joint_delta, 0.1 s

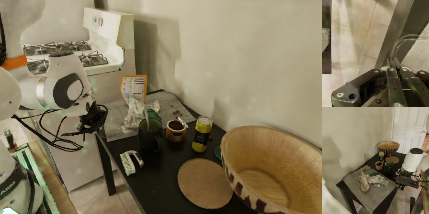R joints -118 -9 140 -172 -17 189 122, 310 129 30, 17 2 -98, 98 12 17, 3. Camera 106 -430 512, 61 59 -53, 72 -70 4

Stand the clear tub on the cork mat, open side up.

R537508466497515493488497
